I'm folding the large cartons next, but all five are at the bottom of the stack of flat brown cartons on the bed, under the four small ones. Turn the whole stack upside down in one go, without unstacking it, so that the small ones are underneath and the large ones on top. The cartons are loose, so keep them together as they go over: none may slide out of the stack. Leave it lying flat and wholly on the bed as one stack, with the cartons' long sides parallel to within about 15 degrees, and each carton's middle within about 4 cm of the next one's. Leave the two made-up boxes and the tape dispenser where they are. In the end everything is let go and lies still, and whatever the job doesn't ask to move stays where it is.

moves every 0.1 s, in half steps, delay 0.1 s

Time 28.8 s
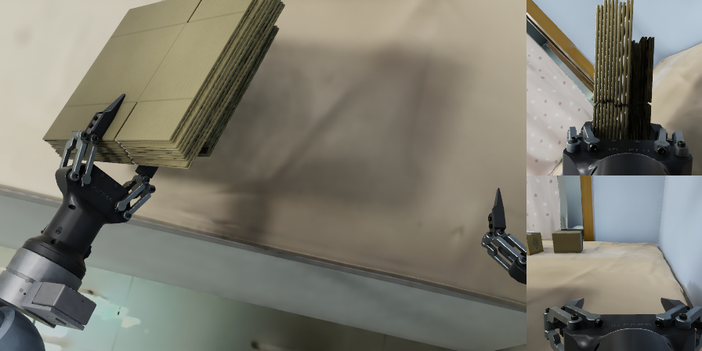C572 R584706313508528596600499492103e563683152 L467689329543507590556576467066e385651193

L503516518518504543490
L513532535509504533490
L513540541507504532490
L513540537506504530490
L511544531506504530490
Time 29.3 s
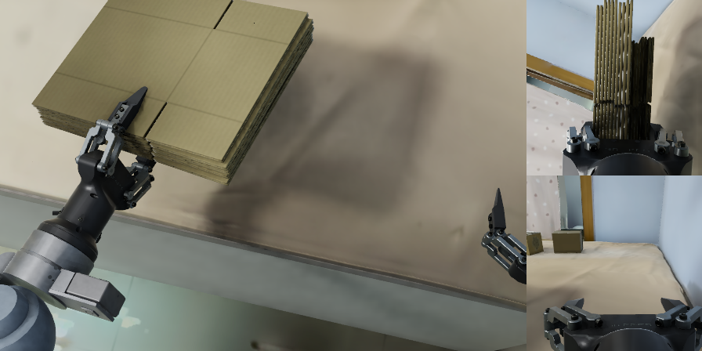C572 R584706313508528596600499492103e563683152 L469697335544513589523594475066e382654202

L508544529507504532490e514540523
L506546524506504530490e521542508
L502538520506502524490
L501530514505502518490
L501522508505502510490e527532484
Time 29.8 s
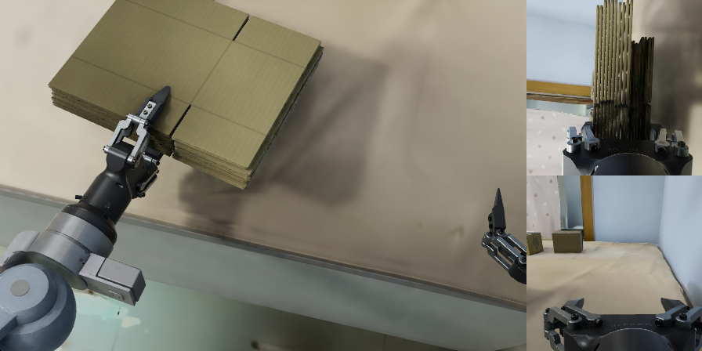C572 R584706313508528596600499492103e563683152 L472709340543521588496598479066e385662207

L500520504502500506490e536536469
L494518504502498504490
L497510506
L498508504e526524480
L500506504502500502490e536528471
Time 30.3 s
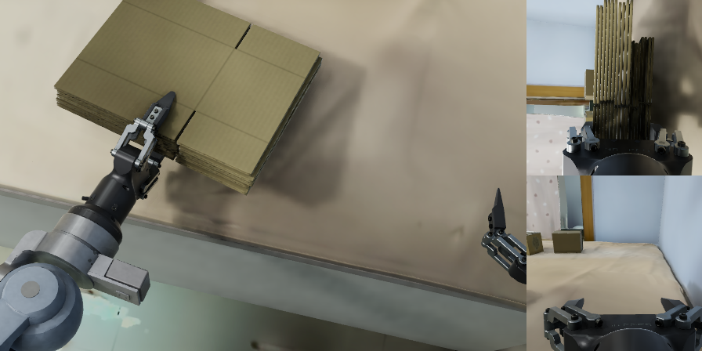C572 R584706313508528596600499492103e563683152 L472714341543522588492597479066e390667204

L496506504
L496504504
L498506504504500502490e525518484
L498506502e530522479
L496504502
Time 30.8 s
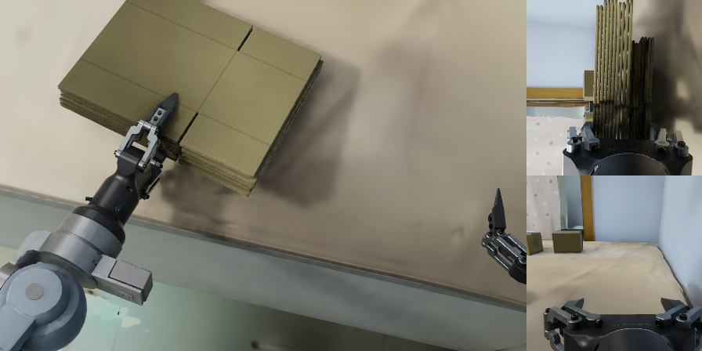C572 R584706313508528596600499492103e563683152 L473716341543522588490598480066e396672200

L496502502
L496502500
L496504500
L496504500
hold
hold
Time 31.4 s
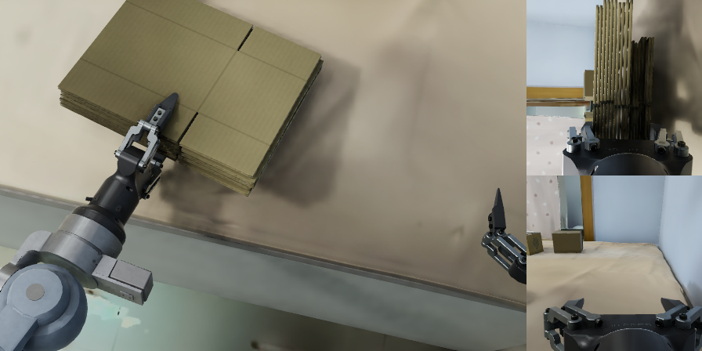C572 R584706313508528596600499492103e563683152 L473716341542522588490598481066e397673199

hold
L502504506492500503523
L505506510485500507523
L507510509481502510535
L511500511483502507522e511518515
